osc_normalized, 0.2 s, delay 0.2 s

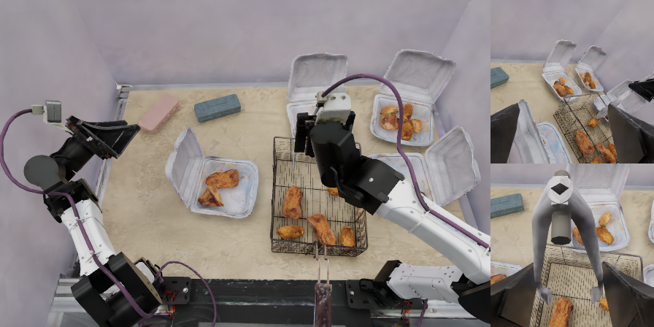R 311 -113 334, 96 7 -29, 6 -100 -2, 64. L 292 316 377, 80 -59 13, -54 -62 57, 87. Camera -157 3 986, 50 6 -87, 3 -100 -5

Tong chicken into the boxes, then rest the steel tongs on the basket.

[-0.013, 0.053, -0.123, -0.002, 0.024, -0.010, -0.39, 0.000, 0.000, 0.000, 0.000, 0.000, 0.000, -1.00]
